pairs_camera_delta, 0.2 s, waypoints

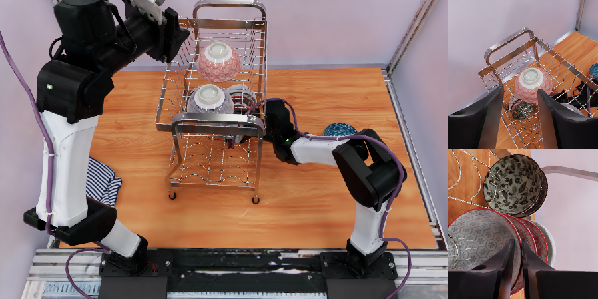R 30 -106 1012, -79 -31 53, 4 -89 -46, 7. L -90 -234 616, 59 -64 50, 78 61 -14, 42. Camera 962, -3 -51 -86

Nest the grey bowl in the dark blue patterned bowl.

R: position x=+1 y=-2 z=-9 rotation rx=+13.0 ry=+1.4 rz=-0.5 grip=-7 | L: position x=+0 y=+0 z=+0 rotation rx=+0.0 ry=+0.0 rz=+0.1 grip=-1
